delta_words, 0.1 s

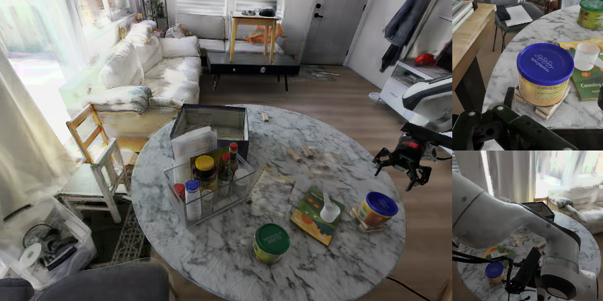R 557 488 477, -61 43 -67, -74 -1 67, 88. Camera 609, 4 63 78, 100 -6 0

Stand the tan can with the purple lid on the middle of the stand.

R down 4 tipnear 1 tipright 1 open 1
